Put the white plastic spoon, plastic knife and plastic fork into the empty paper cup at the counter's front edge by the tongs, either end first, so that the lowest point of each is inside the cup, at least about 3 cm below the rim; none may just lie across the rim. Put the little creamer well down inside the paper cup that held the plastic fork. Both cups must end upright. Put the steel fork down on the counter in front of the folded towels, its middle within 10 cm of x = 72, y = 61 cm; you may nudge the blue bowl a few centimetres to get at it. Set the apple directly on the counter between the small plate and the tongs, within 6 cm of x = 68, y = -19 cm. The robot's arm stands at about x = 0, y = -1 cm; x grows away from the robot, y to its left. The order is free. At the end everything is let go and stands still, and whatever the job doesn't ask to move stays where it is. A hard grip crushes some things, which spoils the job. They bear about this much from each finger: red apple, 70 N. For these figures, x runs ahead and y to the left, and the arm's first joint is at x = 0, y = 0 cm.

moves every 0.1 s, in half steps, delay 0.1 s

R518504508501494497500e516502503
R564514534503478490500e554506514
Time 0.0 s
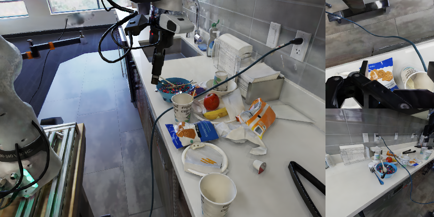C533 R489584410480598502505499600088e403470370

R624532569506454481500e606518533
R675554603505436474500e655536555
R700578624503426473500e682556575
R691590623500428477500e678568583
R652582597497444482500e643566575
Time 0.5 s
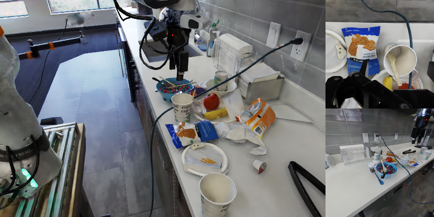C533 R513592427495600502469497595088e417474375

R601556558496464489500e592548551
R561526526498480494500
R536500506499490496500
R525488499499494496500
R516488498499496496500
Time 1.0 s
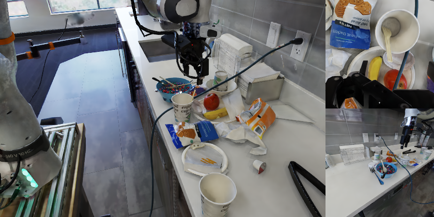C533 R525599434499600501457499590088e432480382

R512492498
R506496498
R503498497
hold
hold
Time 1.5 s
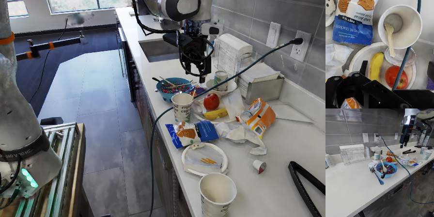C533 R526599434500600500455500589088e432480383

hold
hold
R497520499500498500460
R497538499500494500460
R499556498500494500460
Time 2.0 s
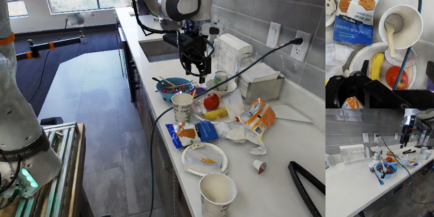C533 R526600434500600500454500589075e433481383

R500570500500494500460
R502570499502498499469
R502564499501498497479
R502550499503500497489
R500538500
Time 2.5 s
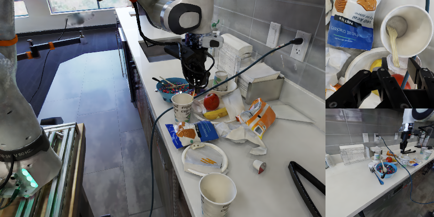C533 R526611434498600499452500588034e437484385

R498526501
R497520499
R497512499
R497508499
R497506499
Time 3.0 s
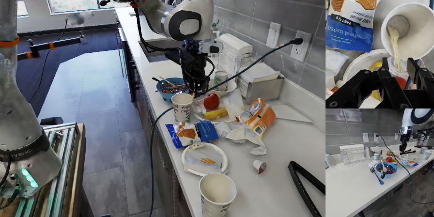C533 R526614434498600499452500588034e439485386

R497506499
R497506499
R497506499
R495502498501500497466
R497500499500500500466
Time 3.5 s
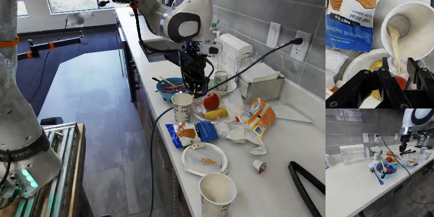C533 R526615434500600500452500588031e439485386

R497496499500500500470
R499494498500500500480
R499494498500500500490
R499494498500500500492
R497496499500500500492
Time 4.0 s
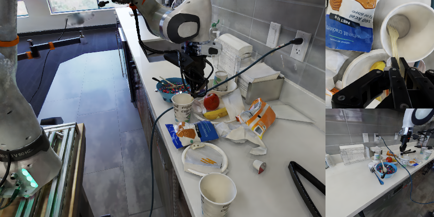C533 R526615434500600500452500588009e438485386

R497498499500500500492
hold
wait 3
R497482499
R496464500
R490428497
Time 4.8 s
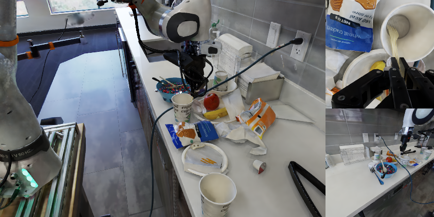C533 R526613434501600500452500588009e436484385

R482400496
R474376495
R472364493
R471366496
R471374498
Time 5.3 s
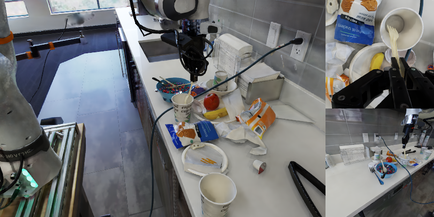C533 R524592433502600500452501588009e428478381

R477402500
R482426504
R489458506500502506492
R495482510500502506492
R500494511500502506492
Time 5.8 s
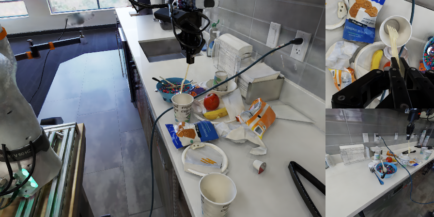C533 R521578431503600500452502587009e419474377

R500500513500502506492
R502498512500502506492
R502498512500502506492
R505500513
R505502513
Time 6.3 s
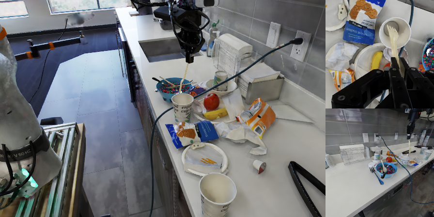C533 R520578432501600499452501587009e420474377

R505504509
R504504505
hold
hold
hold
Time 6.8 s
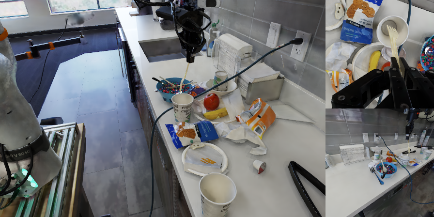C533 R521578433500600500452500588009e421475378

R497496499
R497498499
R497498499
R497498499
R497498499
R497498497
R497498497
R497498497
R497498497
R497498499
R497498499
R497500499
hold
R497502499
R497502499
R509502478e498498494
R535504423502502499492e502498482
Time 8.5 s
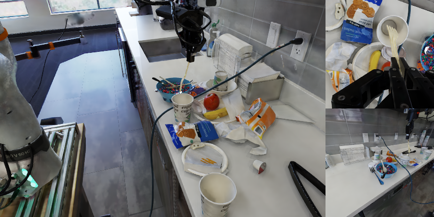C533 R521578433500600500453500588009e422475377

R568504340505504496492e504496464
R595504251506506493492e504494447
R574502297508502493492e501496457
R567502262509502490492e497494452
R549504232508502486492e492494450
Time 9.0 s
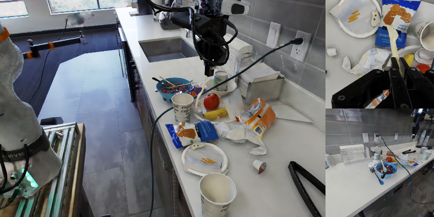C533 R535578390501600502460499591009e422474369

R533504298506500487492e492496462
R518502263506502487492e488496457
R498502261503500486492e485496459
R487500266501500485492e482496462
R484502316501500487492e482496470
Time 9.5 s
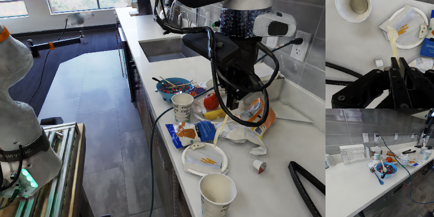C533 R536579346505600504464499593009e421474362

R490502399500496489492e488498485
R503500469499494492492
R513500506499492492492
R515500511499492492492
R514502508499492492492
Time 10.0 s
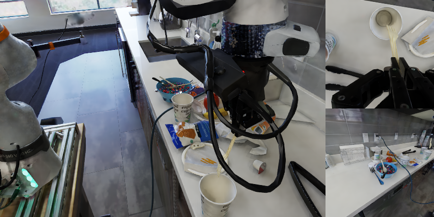C533 R534578333507600504465499594009e420473359

R512502504499494492492
R509502501500494494492
R504500499
hold
hold
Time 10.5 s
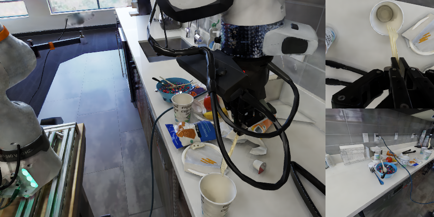C533 R535579334510599504463500593009e419473359

hold
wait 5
R504520499e512504498
R507570497e536512493
R509632495e565524486
R505684492e591538481
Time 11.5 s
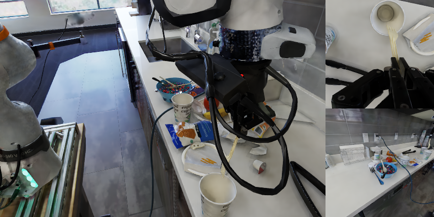C533 R535584334512599504463501593009e422474358

R498700490e602546477
R497664493e587542480
R500600496e559530486
R507542497
R513506500
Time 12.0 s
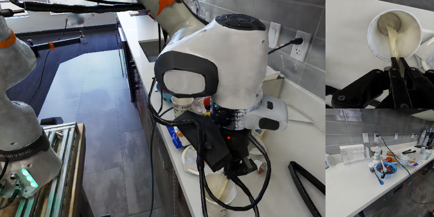C533 R533612332510599504463500593009e433479356

R513494500
R511494500
R509496501
R504498500
R503502501
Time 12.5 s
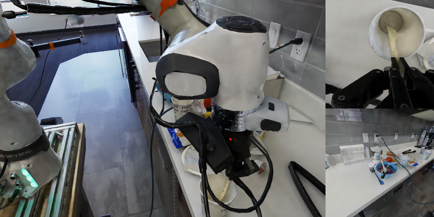C533 R534611332511599504463501593009e434480356

hold
hold
R499504498
hold
hold
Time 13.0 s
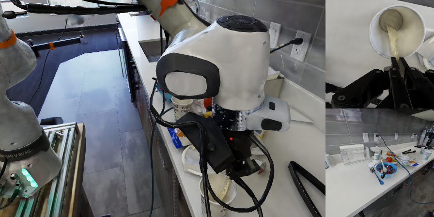C533 R534611332511599504463501593009e434480356

hold
hold
R500502500501500502520
R500500500501500502520
R500500500500500500519
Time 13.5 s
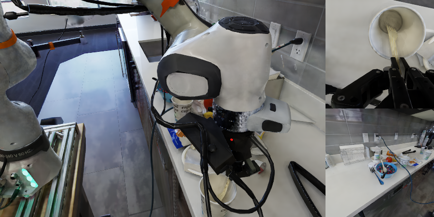C533 R534612332510599504463500593019e435480356

R500500500500500500509
hold
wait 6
R498484501
R497468499
R496436501500500500518
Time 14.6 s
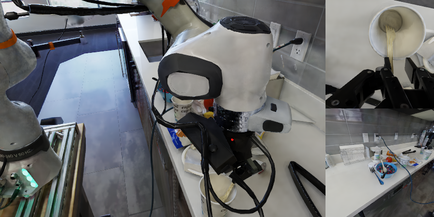C533 R535611332510599504463500593028e433479356

R493408503498500501518
R489392515497502499515
R486390525497502499506
R484410525
R485432527496504501500
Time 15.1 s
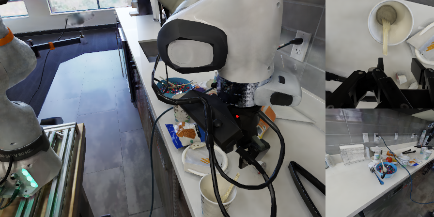C533 R535595335511599506461498592047e427476357

R485460518494504502500
R488480509494504502500
R488492502493504503500
R489496498493506503500
R489496498494506502500
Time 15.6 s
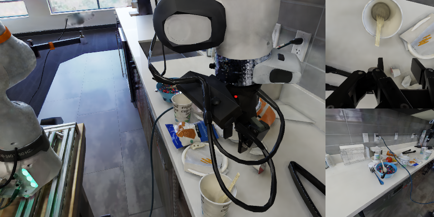C533 R535591337511599507461498592047e423474359

R489496500494506502500
R490496502496504501500
R490496502
R491496499
R492498496
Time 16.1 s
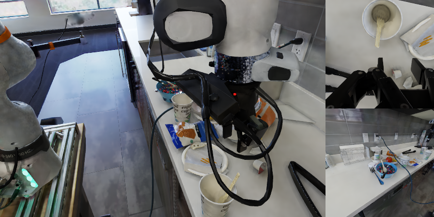C533 R534590338510599504463500593047e423474359

R495500498
hold
hold
hold
hold
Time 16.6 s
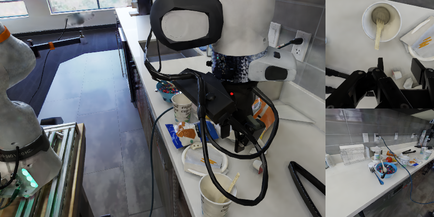C533 R533590337510599504463500593047e422474359

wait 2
Re502502499
R504502499498502501500e504502500
R506506500498506501500e508502499
R509508501496510501500e513504500
R512512504494514502500e517506500
R517518504493518503500e524508502
R522524507493520503500e530512501
R528528507493524503500e537514501
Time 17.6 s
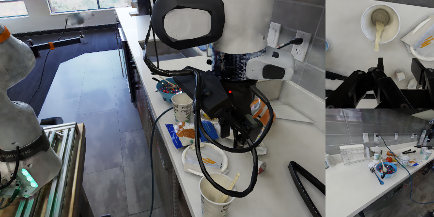C533 R533591338508600500471502596047e423474360

R534530504490526502500e541516502
R542532504487530500500e546518502
R545534507487532499500e550520503
R548536510486534497500e553522504
R551538511486536497500e554524508
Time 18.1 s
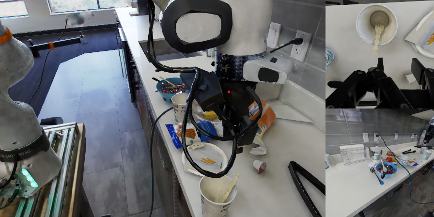C533 R535596340505599491489509599047e427476361

R552538513485536495500e557526509
R554540514485538493500e557528511
R555542516484538491500e557530511
R556542518485540489500e556532513
R557544521484540487500e557532515
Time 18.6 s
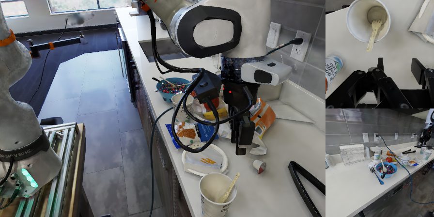C533 R541601344505598480514519597047e434479363

R558544523485540484500e556534518
R559546527485538482500e556536519
R558548530486538480500e555538522
R558548530488538479500e554538525
R557548532487536477500e554540525
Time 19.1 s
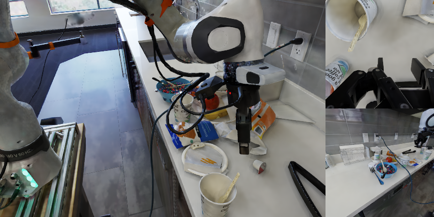C533 R547608350508594468540526588047e441483366

R556548535489534476500e552540525
R555548537490534474500e550540526
R553548540492532473500e548542527
R551548539494530472500e545542528
R549548539494528472500e543542529
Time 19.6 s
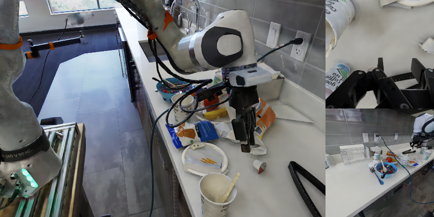C533 R553614357515590459561524575047e447488371

R547546540497526474500e543542529
R545546541497524474500e540542528
R545544541499522475500e538540526
R543544540499520475500e535540525
R539542537502518476500e533538524
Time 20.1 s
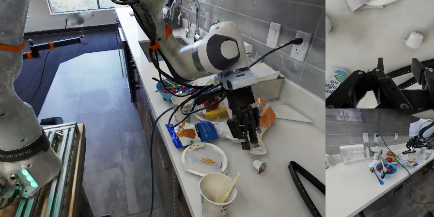C533 R559620365523585453577514563047e452493376

R535542536502516478500e530536523
R532540533503514480500e527534522
R528536530502512482500e525532521
R527534526503510484500e523530517
R525530522504508488500e522528513
